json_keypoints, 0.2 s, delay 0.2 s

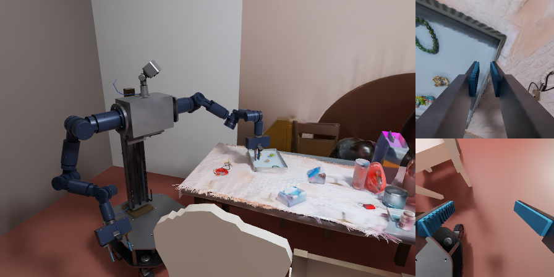R 421 -420 -142, 46 0 -89, 1 -100 1, 92. L 505 574 79, 1 1 -100, -44 -90 -1, 17. Base. Head 46 52. Camera 1468 -875 847, -66 67 -34, 71 70 0
{"right": {"points": [366.4, -419.6, -35.0, 421.0, -364.3, -142.1, 421.8, -475.9, -141.2]}, "left": {"points": [504.2, 572.7, 198.6, 497.3, 557.3, 78.3, 513.6, 590.4, 78.8]}, "base": [0.0, 0.0, 0.000], "head": [0.800, 0.899]}

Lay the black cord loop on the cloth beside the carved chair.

{"right": {"points": [366.3, -419.8, -35.3, 420.9, -364.5, -142.4, 421.7, -476.0, -141.5]}, "left": {"points": [427.1, 506.7, 193.0, 418.7, 491.4, 73.0, 434.8, 523.3, 73.1]}, "base": [0.0, 0.0, 0.001], "head": [0.799, 0.899]}
